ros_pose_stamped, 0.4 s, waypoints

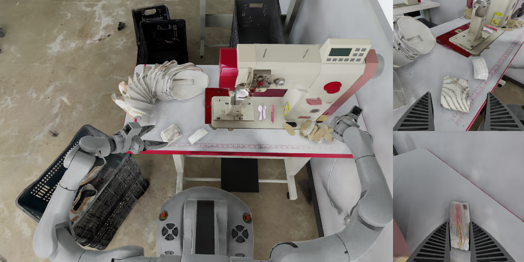R 668 -661 24, 52 -44 -73, -64 -77 1, 36. L 541 216 94, 50 -60 -62, -77 -64 0, 98. Camera 1 11 1124, 48 3 -88, 3 -100 -2
right_pose: {position: {x: 0.6675, y: -0.6606, z: 0.0242}, orientation: {x: 0.876, y: -0.313, z: 0.345, w: 0.128}}
right_gripper: {position: 0.0357}
left_pose: {position: {x: 0.5414, y: 0.2163, z: 0.0944}, orientation: {x: 0.814, y: -0.381, z: 0.396, w: 0.186}}
left_gripper: {position: 0.0983}

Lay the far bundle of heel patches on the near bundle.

right_pose: {position: {x: 0.6630, y: -0.6598, z: 0.0450}, orientation: {x: 0.876, y: -0.312, z: 0.344, w: 0.129}}
right_gripper: {position: 0.0000}
left_pose: {position: {x: 0.5415, y: 0.2163, z: 0.0946}, orientation: {x: 0.815, y: -0.381, z: 0.396, w: 0.187}}
left_gripper: {position: 0.0988}
